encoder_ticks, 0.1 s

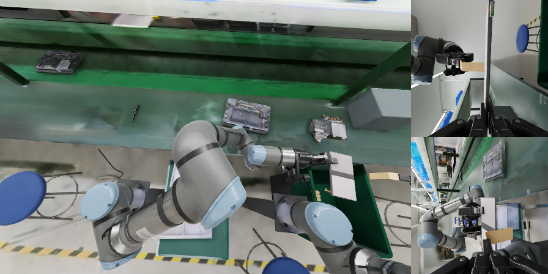R joints -152 -101 -101 -134 127 -77, 161 -627 266, 18 93 -33, -4 -33 -94, 1. L joints -147 -146 -86 51 58 90, 212 -458 203, 0 -100 -1, 0 1 -100, 6. Camera 59 36 752, 35 2 -93, 9 -100 1
320,900,901,520,3490,1172,1,374,391,1074,2628,2702,3072,6

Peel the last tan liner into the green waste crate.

324,903,898,522,3493,1174,0,374,391,1074,2628,2702,3072,0
